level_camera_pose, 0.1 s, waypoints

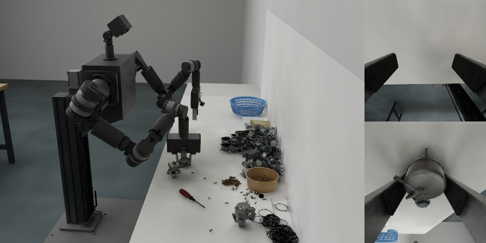R 8 832 1716, 1 95 31, -100 0 2, 54. L 77 758 2182, -1 100 -1, -12 -1 -99, 86. Camera 853, 0 34 94, 100 0 0
R502708679501595531400500502054 L519690796499600499488499401086

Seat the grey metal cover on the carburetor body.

R502704679500595532400500501013 L519689796
